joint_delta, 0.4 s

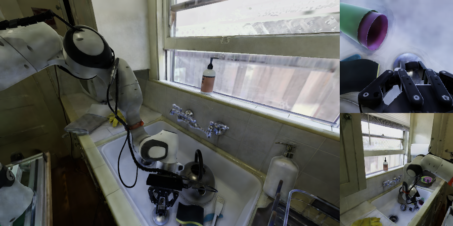R joints 15 65 -29 -113 11 150 -55, 405 -226 -133, -41 -33 -85, -66 75 2, 31. Camera 236 -464 501, 58 67 -46, 76 -65 2

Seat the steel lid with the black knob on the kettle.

R514451484464486489492469
